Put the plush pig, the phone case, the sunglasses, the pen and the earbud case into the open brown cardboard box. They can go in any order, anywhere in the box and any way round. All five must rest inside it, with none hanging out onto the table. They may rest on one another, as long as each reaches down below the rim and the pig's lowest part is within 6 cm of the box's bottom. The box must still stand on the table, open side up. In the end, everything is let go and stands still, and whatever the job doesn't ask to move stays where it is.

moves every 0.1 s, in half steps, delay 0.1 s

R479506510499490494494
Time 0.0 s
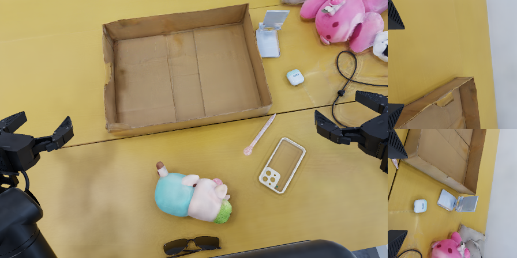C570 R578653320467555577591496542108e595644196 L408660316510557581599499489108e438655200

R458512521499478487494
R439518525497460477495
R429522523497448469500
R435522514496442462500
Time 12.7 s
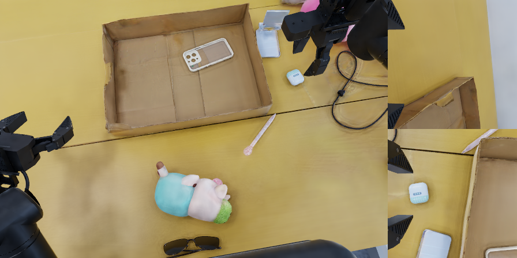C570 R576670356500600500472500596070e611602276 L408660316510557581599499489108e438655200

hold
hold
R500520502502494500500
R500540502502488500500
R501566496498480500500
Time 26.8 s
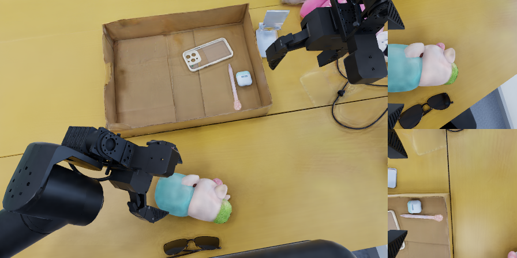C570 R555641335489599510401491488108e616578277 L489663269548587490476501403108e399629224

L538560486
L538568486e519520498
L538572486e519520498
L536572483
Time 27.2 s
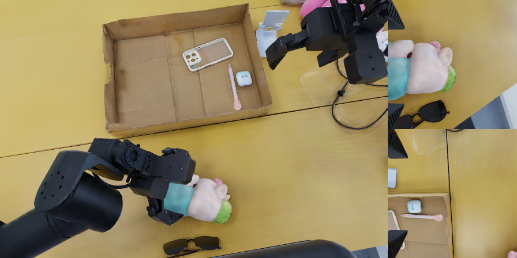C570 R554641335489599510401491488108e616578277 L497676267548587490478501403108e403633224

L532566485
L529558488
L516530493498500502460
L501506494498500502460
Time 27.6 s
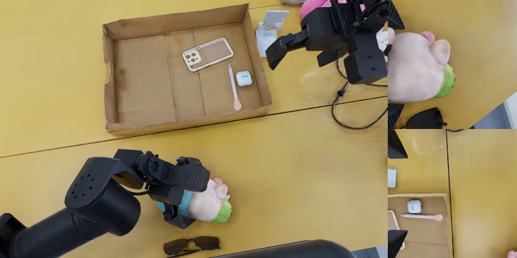C570 R554641335489599510401491488108e616578277 L503686265548587489477500403104e406637223

L496498501500498500460
L498498502502498500460
L498476502500498500460
L498454502500500500460
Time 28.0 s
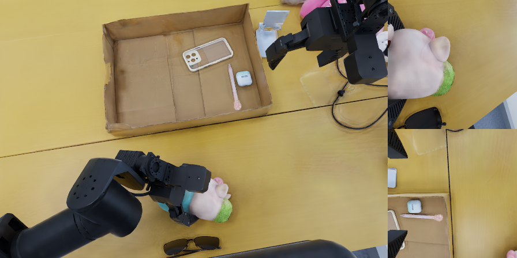C570 R554641335489599510401491488108e616578277 L503685265548587489478499402088e407636225

L500424529502498500460
L501406551
L502416582504494499490
L501438598504490499490
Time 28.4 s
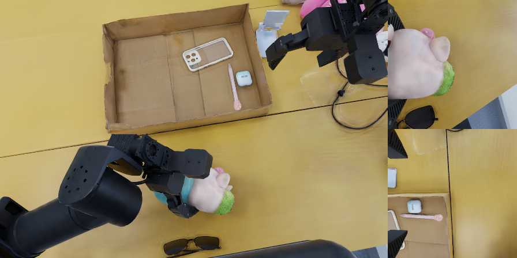C570 R555641335489599510401491488108e616578277 L503669273548587490479499402087e409633233

L498462584502490500490
L498476563502494500490
L499490533
L499496512e494488509
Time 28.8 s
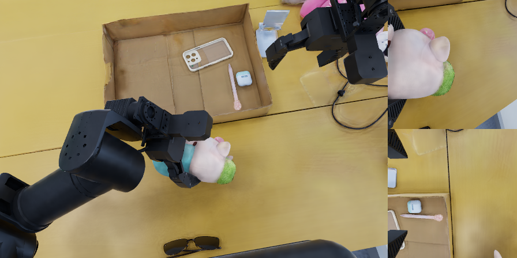C570 R555641335489599510401491488108e616578277 L503664286548588493484500401087e412630241

Le491490504
L496498501
hold
hold
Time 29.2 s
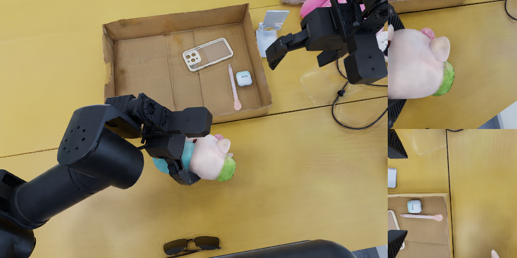C570 R555641335489599510401491488108e616578277 L503664286548587493484500401087e412628243

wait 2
L499494522500498500490
L500490545500494500490
L501486580500492498490
L500482602500490498490
L498484620500486500490e533462556
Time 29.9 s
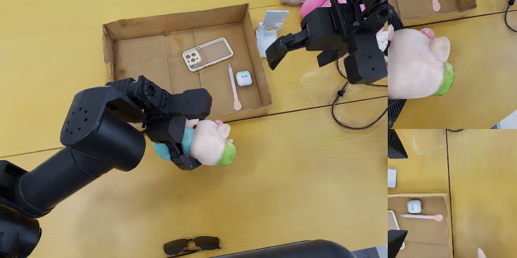C570 R554641335489599510401491488108e616578277 L503661300549587495489501401087e416626248

L499486625500486500490e538458560
L496498628500488502490
L499508627500488500490
L498530620500488500490
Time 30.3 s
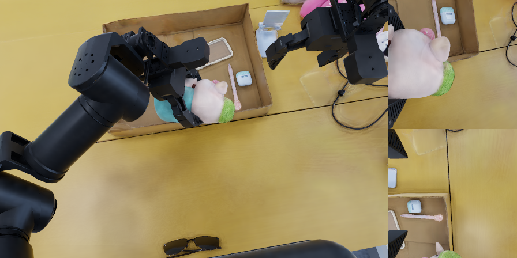C570 R554641335489599510401491488108e616578277 L503661326549587500497501400087e426619259

L495546614498488500490
L495572579498490502490
L495592548498494502490
L496582518
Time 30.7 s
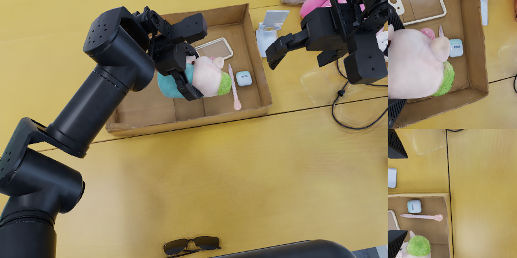C570 R554641335489599510401491488108e616578277 L503674344549587503503502400087e437616265

L495562503
L500536500
L502524498
L502512500500500500520e495492503
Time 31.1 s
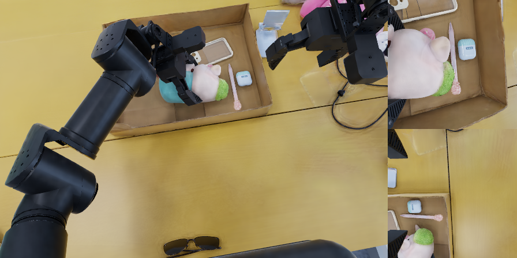C570 R554641335489599510401491488108e616578277 L503682344549587502504500400087e441617265

L500506498500500500520e491490504
L494502501502500502518
L498500502500500500509
hold
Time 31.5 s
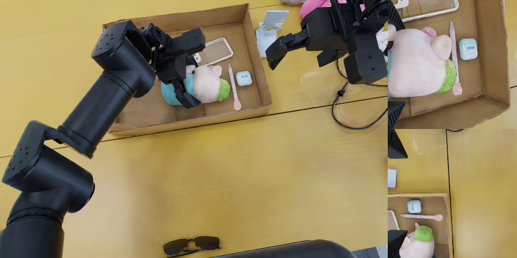C570 R554641335489599510401491488108e616578277 L502683344549587502504500400107e440616266

hold
hold
hold
L500476500
L500454500
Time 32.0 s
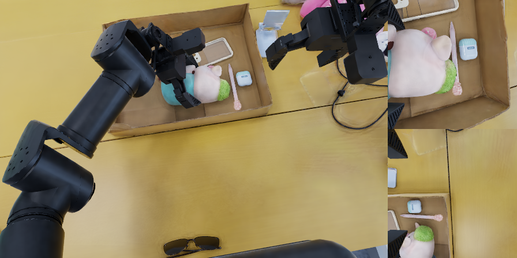C570 R554641335489599510401491488108e616578277 L503682344549587501504500400107e440614266

L498416498506516501500
L499390494510532500500
L497382477516550502460
L495388456518562502460
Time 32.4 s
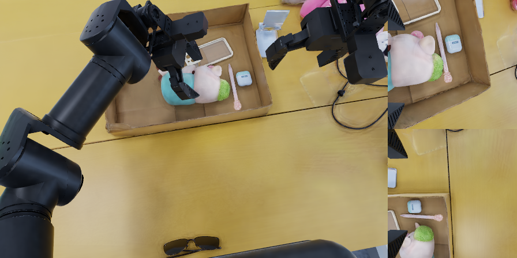C570 R554641335489599510401491488108e616578277 L503662340548588495481505402103e435609267

L493414437518566502460
L493436423518564502468
L493462412518564502485e455478492
L496476409520568500493e459476493
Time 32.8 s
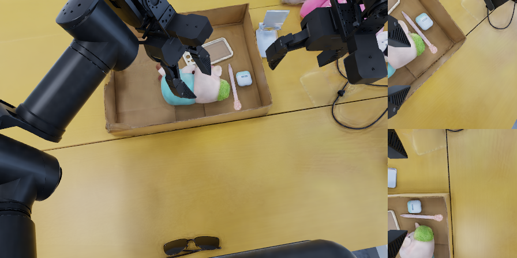C570 R554641335489599510401491488108e616578277 L502647324543589484437517424059e429604268

L489492411520568502500
L491500410518566504500
L495506411516566502500
L495512411516568502500e486484499
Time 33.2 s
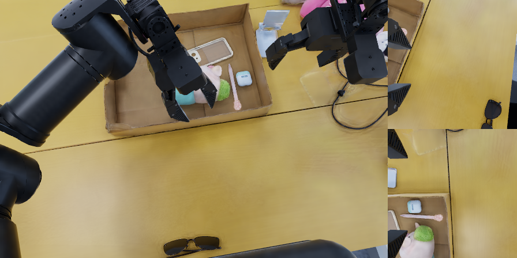C570 R554641335489599510401491488108e616578277 L501646305532592478409523467057e423601266

L493518412518566502500e485478501
L490518416520566504500
L494522415518566504500
L494524415516568502500
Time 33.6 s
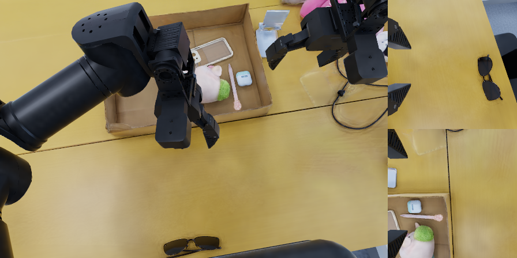C570 R554641335489599510401491488108e616578277 L499650287519596478404523517057e422599266

L495528411516568502500e503482507
L495532411516568502500e504474509
L491532412518568504500
L494534408518568502500
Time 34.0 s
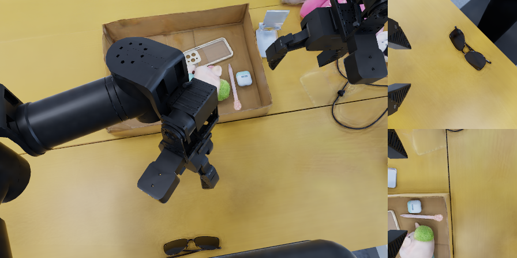C570 R554641335489599510401491488108e616578277 L498656269508598484424516563057e424598267

L496536399516568502500
L495540394516568502500e528496512
L495544392514564501500e536492514
L490542397516560503500
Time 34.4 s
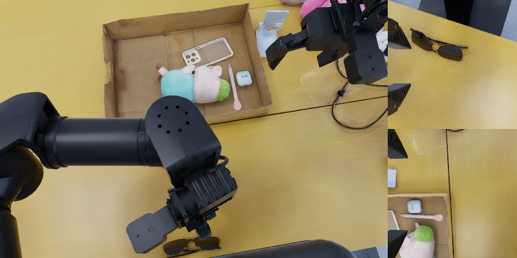C570 R554641335489599510401491488108e616578277 L497665249501600495462506593057e429600269

L492534416510544502500
L496524436504528501500e532492511
L498512471502512500500e518480510
L495502495
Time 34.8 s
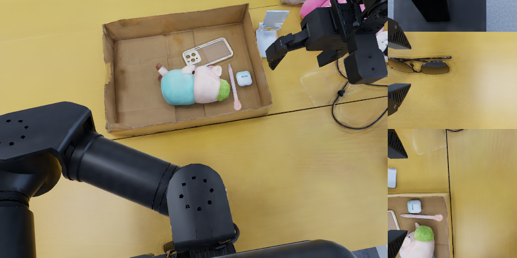C570 R554641335489599510401491488108e616578277 L496670236500600499484501599057e435600271

hold
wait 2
L503520503
L505540503
L505562497
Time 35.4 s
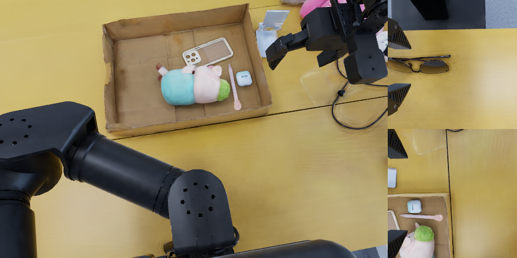C570 R554641335489599510401491488108e616578277 L496674237500600501484499599057e436602270

L503576497e507538489
L499568494e507532489
L498550498
L499534496
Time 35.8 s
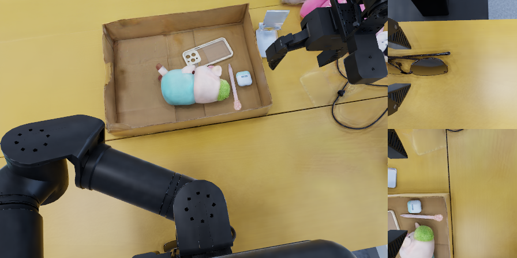C570 R554641335489599510401491488108e616578277 L497687237500600500485500599057e437608268

L499522496
L500512498500502500460
L500508500500502500460
L500504498498500500460
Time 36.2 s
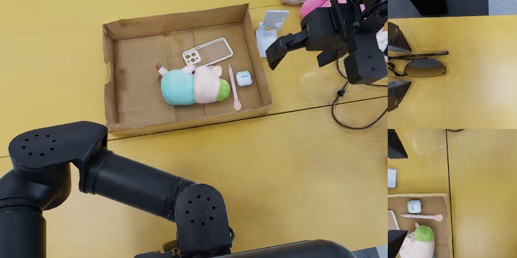C570 R554641335489599510401491488108e616578277 L497690236500600500486500599031e437611267

L500504498498498500470
L500476502500498502470
L499448504500500502470
L489428543503490497490
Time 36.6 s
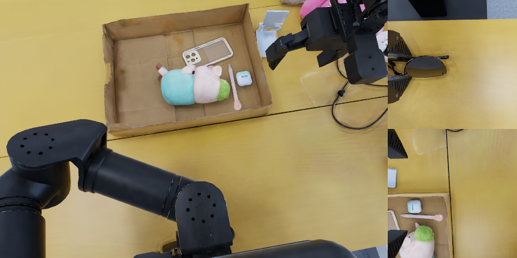C570 R554641335489599510401491488108e616578277 L496685236499600499485501599031e435607268

L477422577505478495490
L476442579505476495490
L482466564505480497490
L491486533502490498490
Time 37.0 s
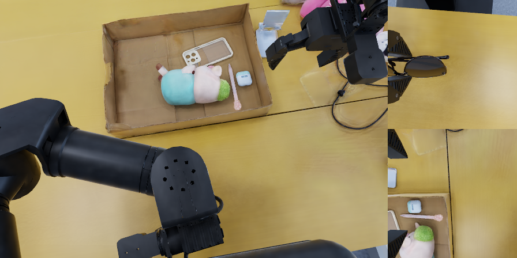C570 R554641335489599510401491488108e616578277 L491674249501600501471499596031e427598269

L499494512
hold
hold
L493492523500492498490
L484486544500484498490
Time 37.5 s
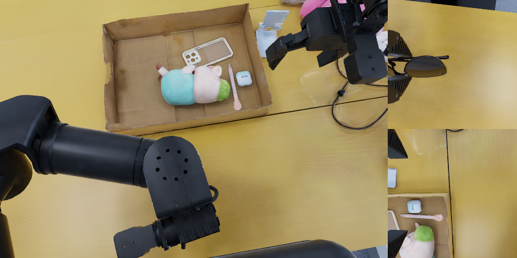C570 R554641335489599510401491488108e616578277 L490673252502600502468499595031e423595268

L472476578505468497490
L464468599505458495490
L458462614506452493490
L457460620508448493490
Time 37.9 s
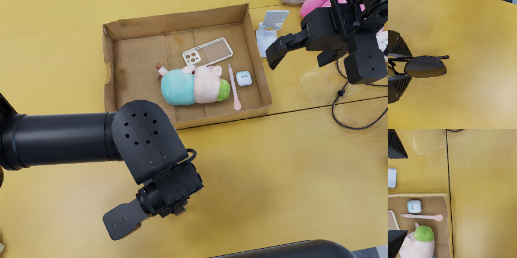C570 R554641335489599510401491488108e616578277 L483667270504600505444498583031e415591264

L455460621508444493490
L457462620508444492490
L454466623508444492490
L455470621506444493490
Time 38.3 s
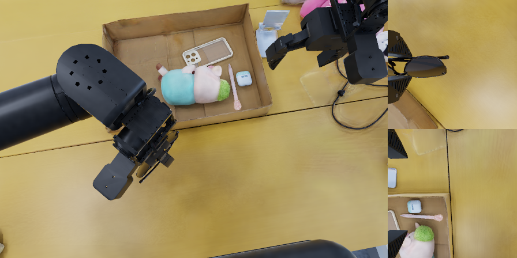C570 R554641335489599510401491488108e616578277 L474660295506599513416498554031e408587261

L452476623506444493490e502506500
L452482623508446493490e509512506
L455502619506448493490
L455512621506452493490
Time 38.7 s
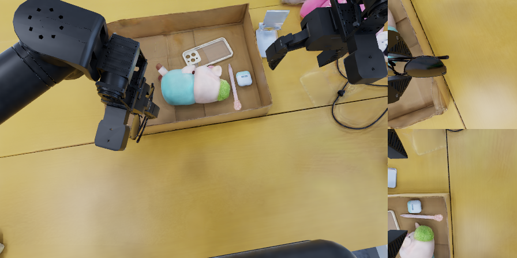C570 R554641335489599510401491488108e616578277 L465656321504598520402500518031e410588262

L457542609504456493490
L460566598503458495490
L472594559503468497490
L482608533500478498490
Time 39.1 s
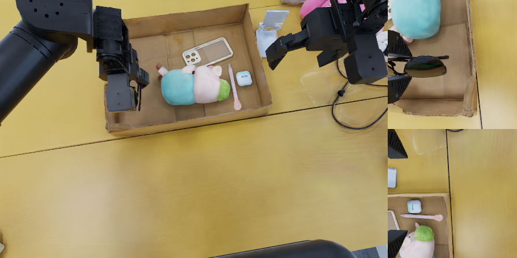C570 R554641335489599510401491488108e616578277 L457668341502597525401505490031e417592265

L494590507498490500490
L498564498e516536500
L500538498
L505524497
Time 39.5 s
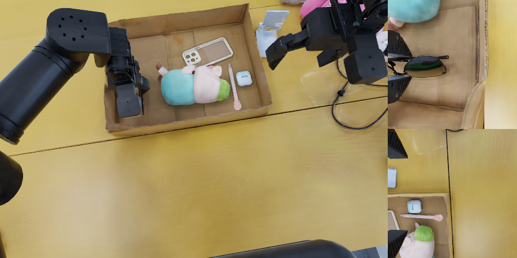C570 R554641335489599510401491488108e616578277 L456683342501597524401504485031e420598266

L502508500500500498520
L500506500500500500520
L500502500500500500518
L502502500500500500508
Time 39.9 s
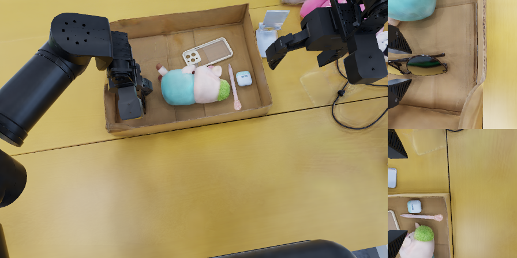C570 R554641335489599510401491488108e616578277 L456684342501597524401505486047e421599266

hold
hold
hold
hold
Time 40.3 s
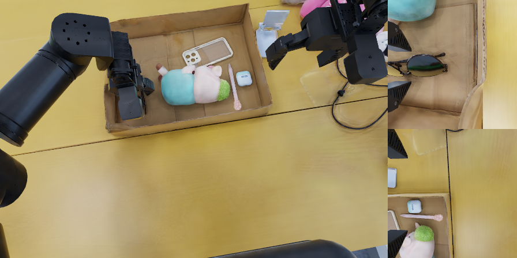C570 R554641335489599510401491488108e616578277 L457684342501597524401505486049e420599265

hold
L499478494
L498456489
L498422483503500497500
L495400474507500495500
L483392464511502494540
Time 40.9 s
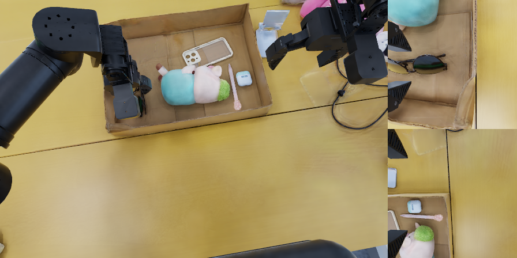C570 R555641335489599510401491488108e616578277 L455671337502597525401506484049e412596261

L477394454514502493540
L461412446514502493540
L452430440511502494532
L454458449507502495521
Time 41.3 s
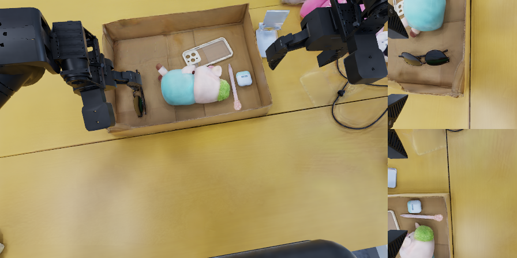C570 R555641335489599510401491488108e616578277 L447653326506594533402512486096e397593249

L465476462507502497511e462504451
L482490480e483508474
L497498493
hold
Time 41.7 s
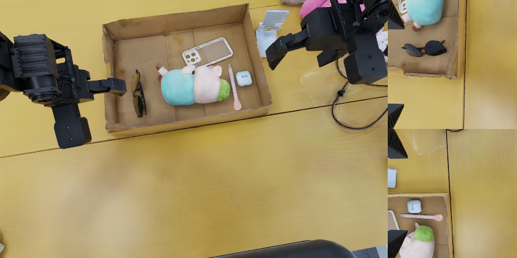C570 R555641335489599510401491488108e616578277 L442650322508593536402514486108e390592241

hold
hold
hold
hold
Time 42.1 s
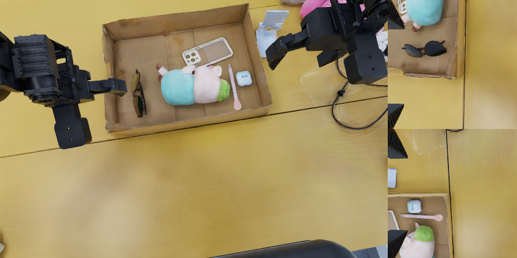C570 R555641335489599510401491488108e616578277 L442650322508593536402514487108e390592241

hold
hold
hold
hold
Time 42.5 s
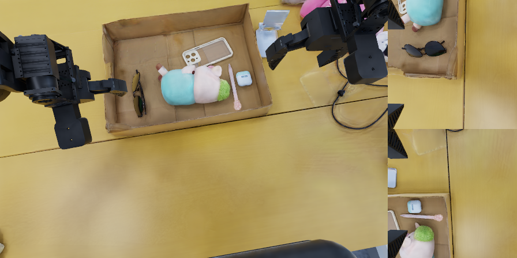C570 R555641335489599510401491488108e616578277 L442650322508593536402513487108e390592242

hold
hold
hold
hold
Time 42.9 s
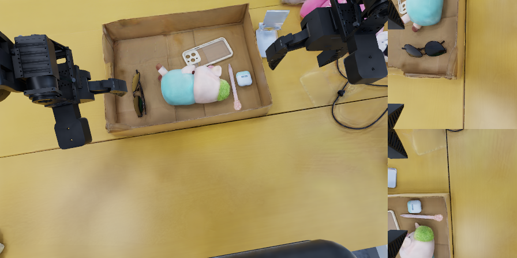C570 R555641335489599510401491488108e616578277 L442650322508593536402513487108e390592242

done
